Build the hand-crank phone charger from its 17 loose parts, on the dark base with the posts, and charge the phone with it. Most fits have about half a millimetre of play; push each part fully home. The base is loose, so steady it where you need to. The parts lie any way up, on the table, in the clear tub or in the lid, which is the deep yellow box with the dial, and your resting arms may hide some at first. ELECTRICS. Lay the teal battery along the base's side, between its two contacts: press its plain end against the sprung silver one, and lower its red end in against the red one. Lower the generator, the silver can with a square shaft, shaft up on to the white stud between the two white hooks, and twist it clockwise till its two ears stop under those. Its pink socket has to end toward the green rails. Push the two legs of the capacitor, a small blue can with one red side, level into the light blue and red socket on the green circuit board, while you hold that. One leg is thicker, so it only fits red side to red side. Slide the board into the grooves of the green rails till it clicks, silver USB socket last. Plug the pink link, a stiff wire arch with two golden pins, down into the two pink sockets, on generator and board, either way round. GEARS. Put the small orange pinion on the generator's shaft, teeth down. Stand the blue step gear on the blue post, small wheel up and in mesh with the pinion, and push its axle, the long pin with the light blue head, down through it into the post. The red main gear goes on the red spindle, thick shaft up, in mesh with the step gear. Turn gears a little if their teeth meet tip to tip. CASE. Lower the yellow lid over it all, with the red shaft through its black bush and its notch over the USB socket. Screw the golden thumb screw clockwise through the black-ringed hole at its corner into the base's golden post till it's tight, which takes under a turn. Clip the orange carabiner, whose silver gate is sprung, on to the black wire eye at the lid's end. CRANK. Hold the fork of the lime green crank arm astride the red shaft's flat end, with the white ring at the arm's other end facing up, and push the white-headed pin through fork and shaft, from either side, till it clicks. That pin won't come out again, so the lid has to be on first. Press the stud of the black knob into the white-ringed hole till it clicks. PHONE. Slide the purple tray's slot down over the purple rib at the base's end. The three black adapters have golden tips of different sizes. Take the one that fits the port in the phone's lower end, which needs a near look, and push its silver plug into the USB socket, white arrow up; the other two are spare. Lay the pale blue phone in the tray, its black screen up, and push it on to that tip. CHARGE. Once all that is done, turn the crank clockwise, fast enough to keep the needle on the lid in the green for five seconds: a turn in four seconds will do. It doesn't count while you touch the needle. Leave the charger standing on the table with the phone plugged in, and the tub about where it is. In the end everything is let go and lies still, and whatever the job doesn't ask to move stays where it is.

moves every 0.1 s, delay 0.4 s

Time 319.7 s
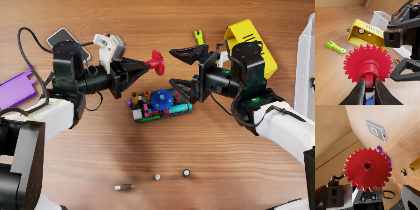C572 R511687335416533544502582443074 L499690337590524536544456421008

hold
hold
hold
hold
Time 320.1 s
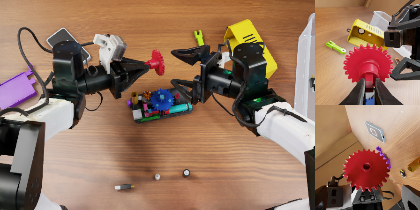C572 R512688335417533544502582443074 L499690337590524536544456421008

R504501498506498497500 L509497512500500507493
R509502497512495495500 L518494523500500513493
R508501497513494495500 L518490524505500513493
R509502496516492493500 L521494523506500517493
R509502494519490492500 L522505520501499521493
R512502492521489491500 L522506516503502523493
R512503491522488490500 L516505513506505523493
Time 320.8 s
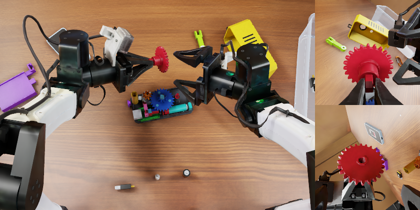C572 R514688334417533544506585447074 L502689340589532534545455423008

R512503491523487490500 L511506508506507524493
R512503491524486490500 L510507506506509524493
R512503491525486490500 L511506503507511523493
R511503490525486490500 L511507502507512523493
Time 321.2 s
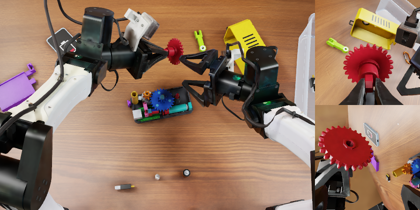C572 R519690332416533543516591463074 L509687344582550529551463422008

R511502490525486490500 L510507500506512523493
R511502490525486491500 L510508499505512523493
R512498494527486491500 L509508498505511523493
R511496497528486491500 L508509498505511523493
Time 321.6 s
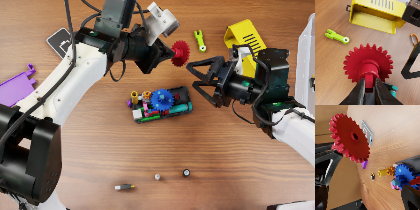C572 R524691330414533540529594485074 L513688343570568521550475417008

R511496497528486491500 L506510497504511524493
R511495498529486490500 L504510497504511524493
R512494499530486490500 L502511495504513523493
R512492501531486490500 L501511493503514522493
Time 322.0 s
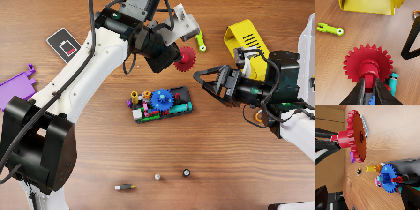C572 R529693328413533537539592509074 L517688341555582513542486411008

R513492502532486491500 L499513490502516521493
R513493502531485491500 L498514489502517521493
R513494502531485491500 L496514487502517521493
R512495503532485491500 L495513487502517521493
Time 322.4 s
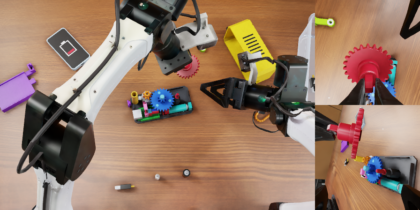C572 R534696324412535533545584530074 L519688337536593507532495405008

R513497503532485491500 L494515488502517520493
R513499503530486491500 L493517490502516519493
R514500504530486491500 L492528492501511515493
R513500504529487491500 L491534495500507511493
